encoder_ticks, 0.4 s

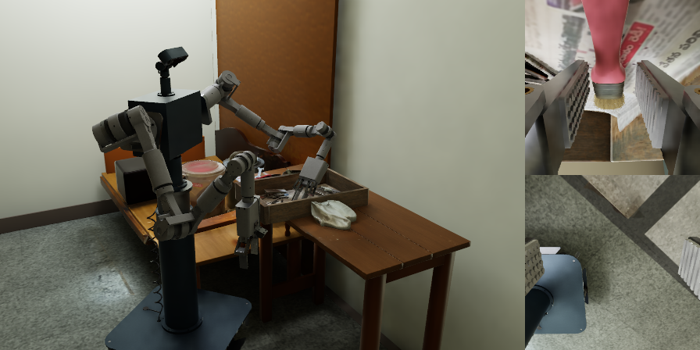R joints -61 80 120 -107 18 140 -3, 456 -418 97, 1 0 -100, 0 -100 0, 81. L joints 40 77 -69 -67 -85 93 -104, 435 205 41, -27 -61 -74, 91 -42 1, 30. Camera 929 -1619 846, -32 88 -34, 94 34 0
1352,2961,3412,835,2257,3636,2013,81,2498,2922,1267,1289,1080,3102,866,30

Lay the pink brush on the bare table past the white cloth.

1352,2961,3412,835,2257,3636,2013,81,2499,2934,1271,1320,1085,3100,894,32
